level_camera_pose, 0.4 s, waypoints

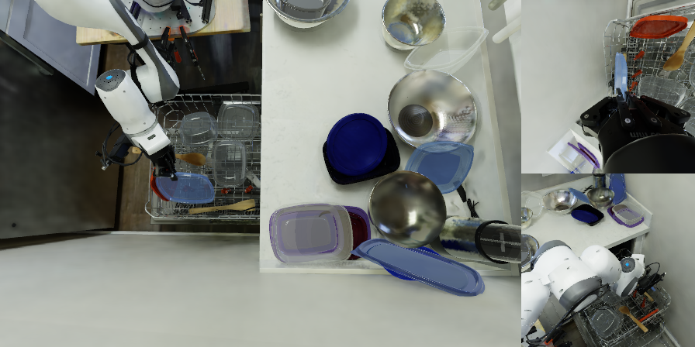R -283 801 116, 16 83 -53, 5 53 85, 8. Camera 752, 0 99 15, 100 0 0
R429700279516583447505553585008

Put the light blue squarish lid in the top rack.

R431714278520583449502552585000
